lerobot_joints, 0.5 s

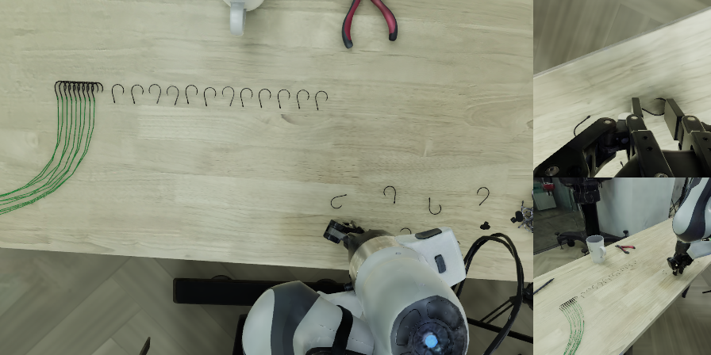R joints -11 35 -4 -137 16 172 -5, 448 -144 13, 0 0 -100, 42 91 0, 28. Camera 645 -10 751, -15 2 -99, 1 -100 -2
{"j1.pos": -11.0, "j2.pos": 35.2, "j3.pos": -4.1, "j4.pos": -136.6, "j5.pos": 15.8, "j6.pos": 172.3, "j7.pos": -5.1, "grip.pos": 32}

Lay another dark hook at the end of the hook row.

{"j1.pos": -10.8, "j2.pos": 34.7, "j3.pos": -4.1, "j4.pos": -137.3, "j5.pos": 15.8, "j6.pos": 172.5, "j7.pos": -5.0, "grip.pos": 0}
